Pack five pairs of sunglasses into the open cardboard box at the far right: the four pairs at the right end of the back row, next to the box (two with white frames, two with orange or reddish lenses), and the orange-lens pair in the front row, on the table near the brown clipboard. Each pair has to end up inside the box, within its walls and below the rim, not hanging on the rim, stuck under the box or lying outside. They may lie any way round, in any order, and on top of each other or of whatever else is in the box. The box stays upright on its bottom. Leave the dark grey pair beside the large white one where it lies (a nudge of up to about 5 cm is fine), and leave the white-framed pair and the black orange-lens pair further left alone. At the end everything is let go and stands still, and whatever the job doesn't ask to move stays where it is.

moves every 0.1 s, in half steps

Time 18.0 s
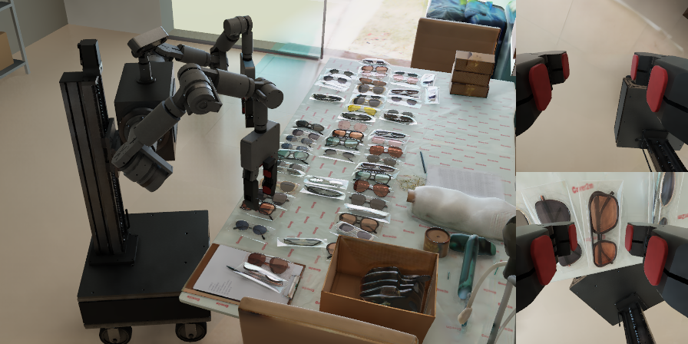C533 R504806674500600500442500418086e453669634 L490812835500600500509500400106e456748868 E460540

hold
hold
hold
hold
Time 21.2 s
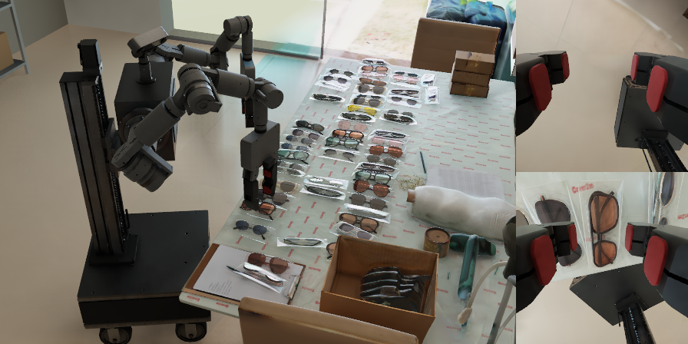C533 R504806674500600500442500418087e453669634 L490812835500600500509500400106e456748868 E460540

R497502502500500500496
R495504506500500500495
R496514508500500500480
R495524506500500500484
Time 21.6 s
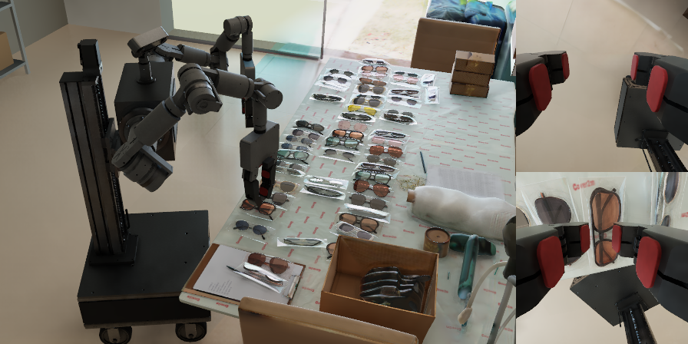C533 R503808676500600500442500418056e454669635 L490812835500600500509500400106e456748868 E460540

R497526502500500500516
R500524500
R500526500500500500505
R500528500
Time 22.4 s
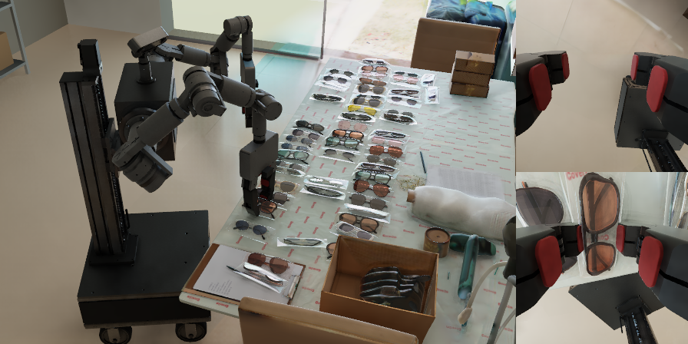C533 R503818677500600501442501418061e457672636 L490812835500600500509500400106e456748868 E460540

R500506500500500500489
R500504500500500500479
R500502500500500500476
R500502500500500500465
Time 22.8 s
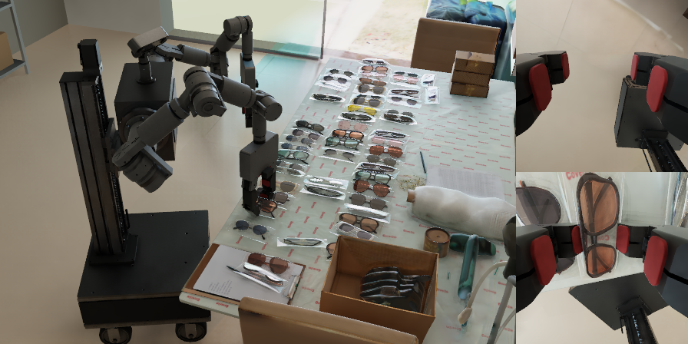C533 R503818677500600501442501418026e457672636 L490812835500600500509500400106e456748868 E460540

R499502498500500500485
hold
R500500500500500500509
hold
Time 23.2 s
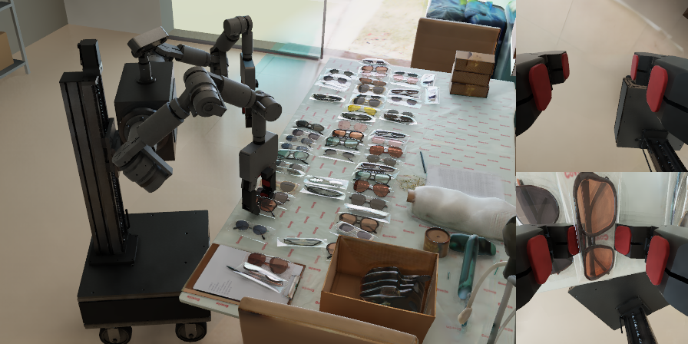C533 R502819677500600501442500418021e457672636 L490812835500600500509500400106e456748868 E460540

hold
hold
hold
hold
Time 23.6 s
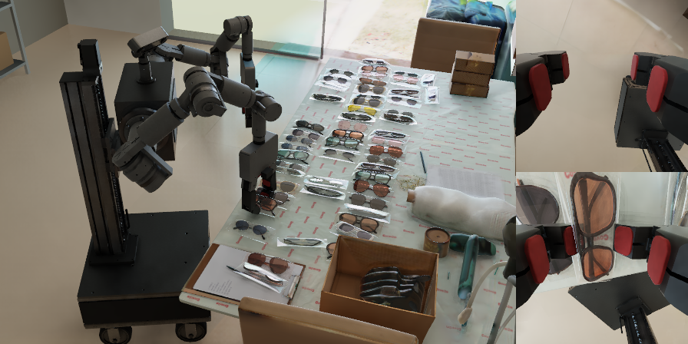C533 R502819677500600501442500418017e457672636 L490812835500600500509500400106e456748868 E460540

hold
R500492500
R500484500
R500470500
R500458500
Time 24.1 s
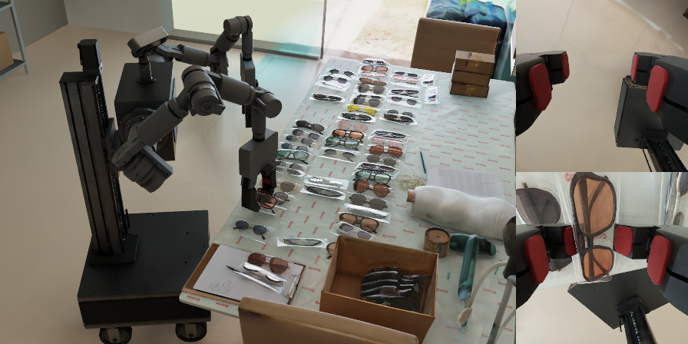C533 R502816676500600500442500418016e456671636 L490812835500600500509500400106e456748868 E460540

R500438500
R500424500
R503408498495500493500
R505400494491500487500
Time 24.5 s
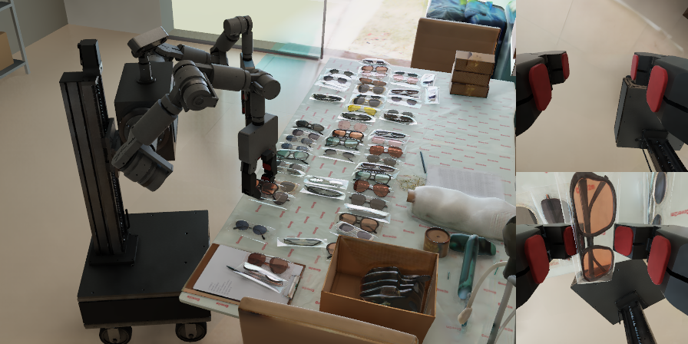C533 R503797675503600498442500419016e448666635 L490812835500600500510500400106e456748868 E460540

R513398483488498484500
R516400474488498484500
R522404465488498484500
R526406461488498484500
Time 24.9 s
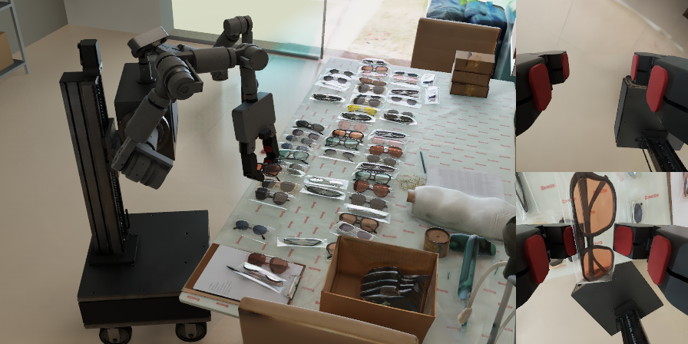C533 R507777670514598490443500418016e437661638 L490812835500600500510500400106e456748868 E460540

R526424464490498485500
R521440468490500485500
R512468482493500490500
R503492493e495496493
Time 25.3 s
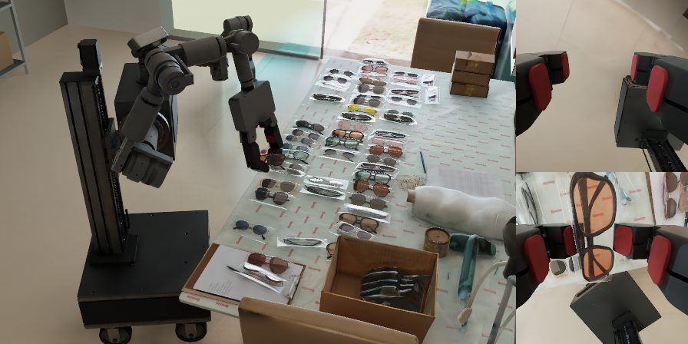C533 R510766665523596484444500417016e431659639 L490812835500600500509500400106e456748868 E460540

Re503498490
hold
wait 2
B505502506
B510502511
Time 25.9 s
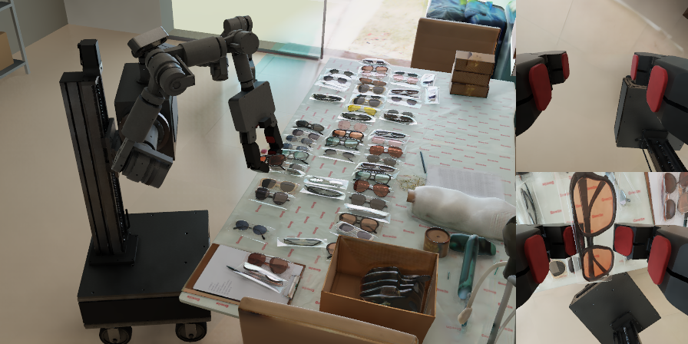C533 R510766665523596484444500417015e432659638 L490812835500600500510500400106e456748869 E460540

B515503516
B518504519
R500500500500500500505 B520504520
R500500500500500500505 B520504521
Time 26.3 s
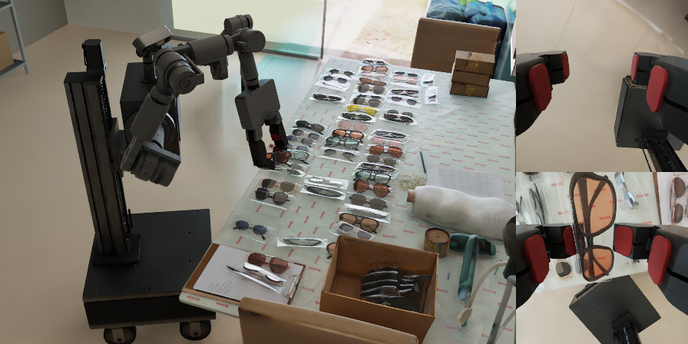C533 R516766670523596485446500416015e438659641 L490812839500600500513500401106e456748872 E460540

R500500500500500500505 B520504521
R500500500500500500505 B520504522
R500500500500500500505 B520504522
R500500500500500500505 B520504522
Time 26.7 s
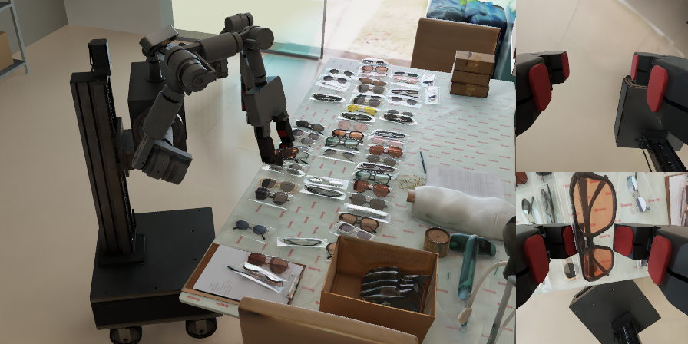C533 R522766676524596486449500414015e445659644 L490812844500600500516500401106e455748875 E460540

R500500500500500500505 B520504522
R500500500500500500505 B520503521
R500500500500500500505 B520503521
R500502500500500500505 B520503521
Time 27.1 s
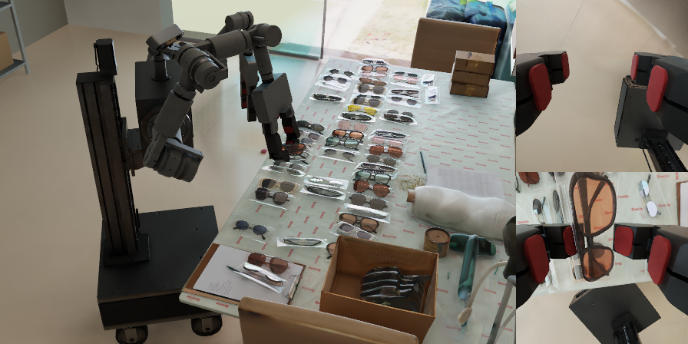C533 R528766682524596487453500412015e453659647 L490812849500600500520500402106e453748879 E460540

R500502500500500500505 B520504522
R500500500500500500505 B520504522
R500500500500500500505 B520504522
R500500500500500500505 B520504522
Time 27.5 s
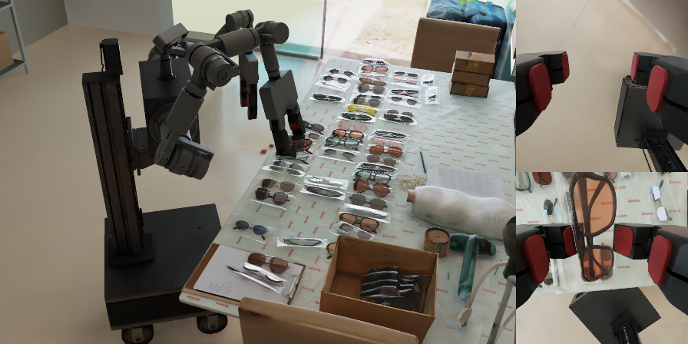C533 R534766689525596488456500410015e460659651 L490812854500600500524500403106e452748883 E460540

R500502500500500500505 B520503521
R500500500500500500505 B520503521
R500500500500500500505 B520503521
R500500500500500500505 B520504521
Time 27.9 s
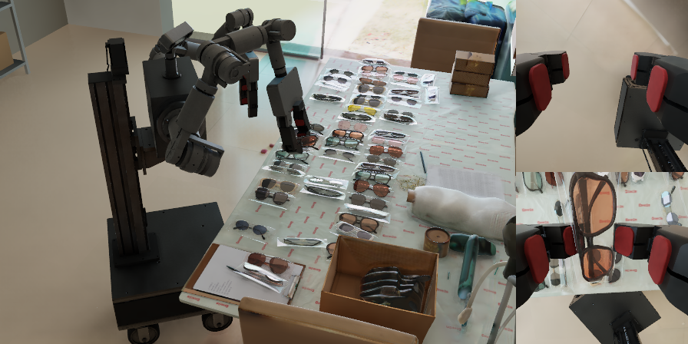C533 R540766695525596488459500409014e467659655 L490812859500600500527500404106e451748886 E460540

R500502500500500500506 B520504522
R500502500500500500506 B520504522
R500500500500500500506 B520504522
R500500500500500500506 B520503522
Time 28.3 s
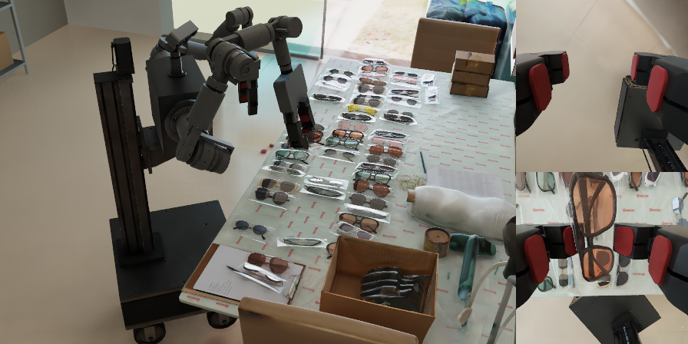C533 R545766702526596489463500407014e474659659 L489812864500600500531500405106e449748890 E460540

R500500500500500500506 B520503521
R500500500500500500506 B520503521
R500500500500500500506 B520503521
R500502500500500500506 B520503521
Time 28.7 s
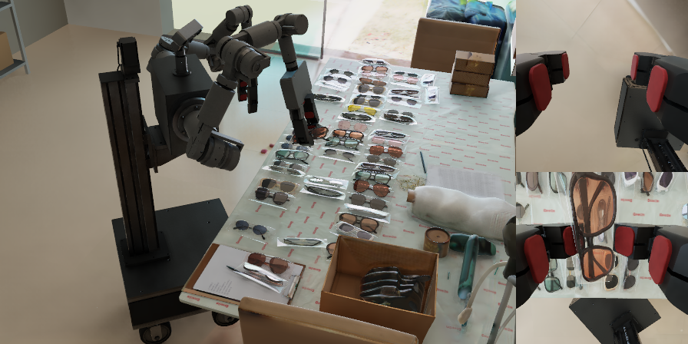C533 R551766709526596490466500406013e481659663 L488812869500600500534500406106e448748893 E460540

R500502500500500500506 B516503516
R500500500500500500507 B511502511
R500500500500500500507 B506501506
hold
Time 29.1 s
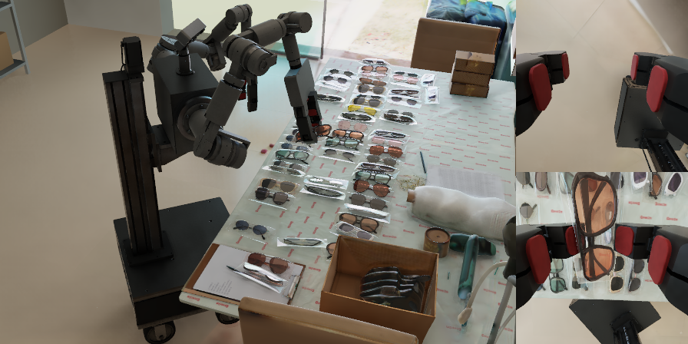C533 R554766714526596491468500405017e485659666 L488812872500600500536500407106e447748895 E460540

hold
hold
hold
R510492492502500499500e501498491
R542464468504502492500e498492471
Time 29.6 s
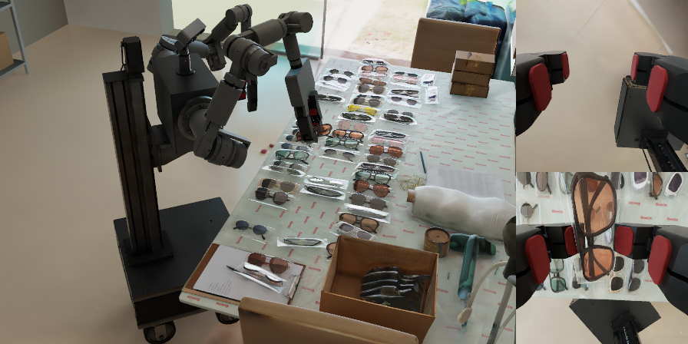C533 R554766713526596492468500405016e485659666 L488812872500600500536500407106e446748895 E460540

R582430432505504485500e494486447
R611398390506506481500e491482421
R625378345507508478500e486484397
R622372299508510476500e478488374
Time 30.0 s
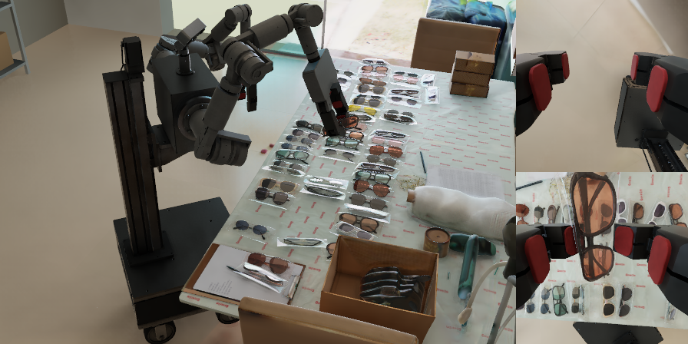C533 R578743687540591495465510407016e483656647 L487812872500600500537500407106e446748895 E460540

R604380261509512478500e471500358
R579404232508512480500e469514348
R549442215508512487500e467532342
R522488216508510493505e470552343
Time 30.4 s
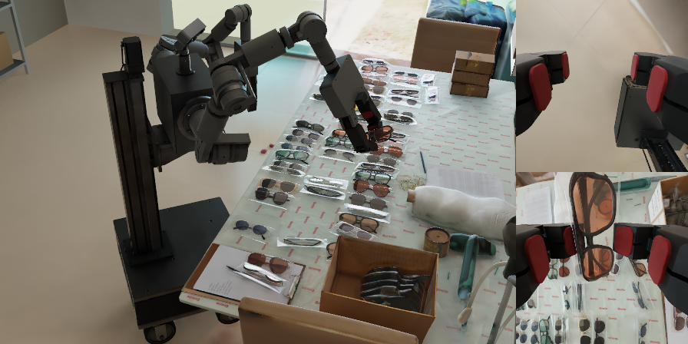C533 R592727638550586496461518410015e477658620 L487812872500600500537500407106e446748895 E460540

R497538236509506497505e470568351
R480580270510502503505e474582363
R471610311511496507505e484590378
R467628355510492509505e491594397
